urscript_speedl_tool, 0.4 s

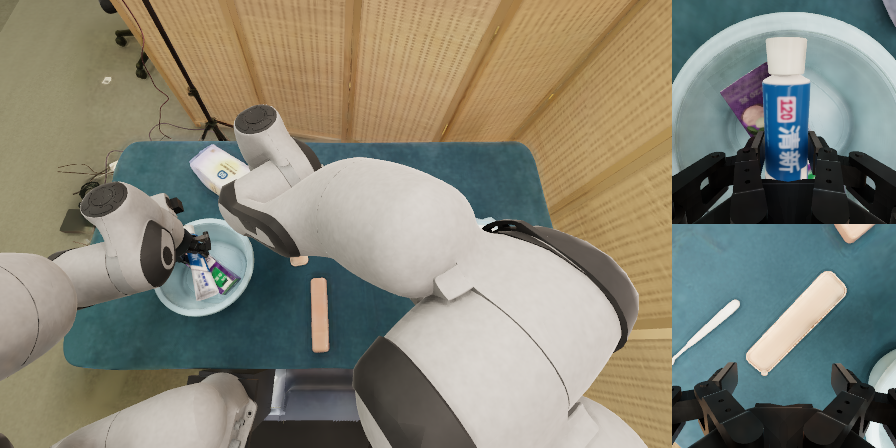R -128 715 336, 0 100 0, -60 0 -80, 85. L -357 747 210, 0 100 0, 92 0 40, 35. Camera 857, 0 93 37, 100 0 0

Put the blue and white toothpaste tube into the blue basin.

speedl(in_tool([0.000, 0.000, 0.000, 0.00, 0.00, 0.00]), a=5) # right
rq_move(0) # right
speedl(in_tool([0.000, 0.001, 0.024, 0.00, 0.00, 0.00]), a=5) # left
rq_move(255) # left
